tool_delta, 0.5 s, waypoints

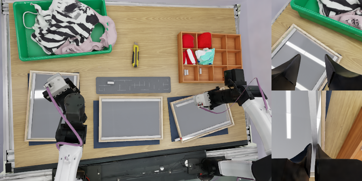R 482 820 28, -33 94 -7, -27 -2 96, 9. L -159 750 74, -51 41 75, 83 0 56, 47. Camera 864, 18 98 7, 98 -18 0

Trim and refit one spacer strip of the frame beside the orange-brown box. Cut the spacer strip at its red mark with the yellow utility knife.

R491494502501500501491 L500500500499500501501
